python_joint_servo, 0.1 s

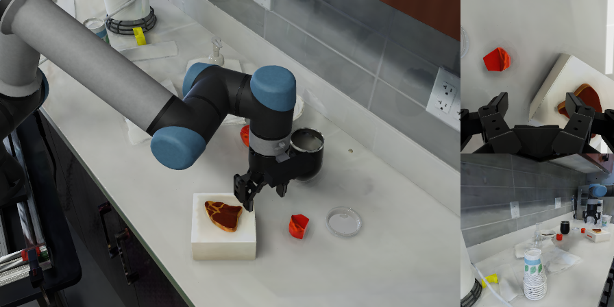R joints -228 -64 94 -120 -90 36, 516 -376 117, 0 0 -100, -100 -10 0, 69. Camera 157 -977 925, 30 65 -70, 91 -42 0
arm.servo_j([-3.983, -1.116, 1.645, -2.095, -1.571, 0.630])
arm.gripper.move(0.069)

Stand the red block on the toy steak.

arm.servo_j([-3.941, -0.978, 1.462, -2.049, -1.571, 0.670])
